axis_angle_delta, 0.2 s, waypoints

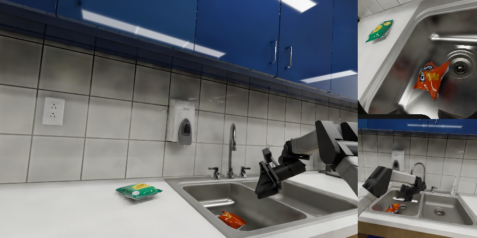R 456 -150 49, 52 68 -51, 45 -73 -51, 62. Camera -48 440 281, 91 -40 5, -40 -91 8

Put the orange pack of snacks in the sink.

position: 0.2 -0.1 2.3; rotation: -0.26 -0.97 0.03 3.4; gripper: 6.2
